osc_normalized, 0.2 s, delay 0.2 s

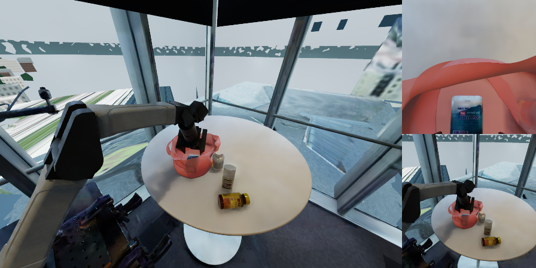R 527 23 96, 44 28 -85, 53 -85 0, 73. Camera 214 -308 486, 63 56 -54, 66 -75 -1

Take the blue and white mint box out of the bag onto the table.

[0.006, 0.011, -0.136, 0.002, 0.012, -0.002, -0.98]
